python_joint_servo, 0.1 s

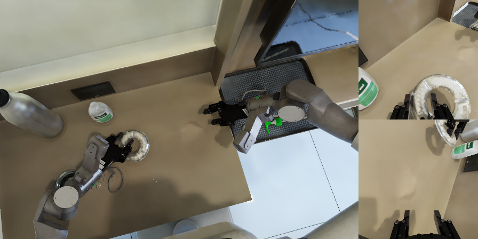R joints 93 75 -120 -106 0 -29 25, 380 -169 149, 21 71 -67, 61 44 66, 42. L joints 17 47 12 -125 -28 29 -18, 378 117 132, 58 -65 -50, -74 -67 0, 35. Camera 169 -10 1022, 25 -6 -97, -24 -97 0
right.servo_j([1.615, 1.311, -2.089, -1.850, 0.000, -0.503, 0.435])
right.gripper.move(0.042)
left.servo_j([0.305, 0.827, 0.216, -2.185, -0.494, 0.514, -0.318])
left.gripper.move(0.035)

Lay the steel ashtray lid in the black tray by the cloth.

right.servo_j([1.545, 1.318, -2.100, -1.809, -0.128, -0.576, 0.206])
right.gripper.move(0.043)
left.servo_j([0.091, 0.785, 0.353, -2.113, -0.459, 0.579, -0.399])
left.gripper.move(0.000)
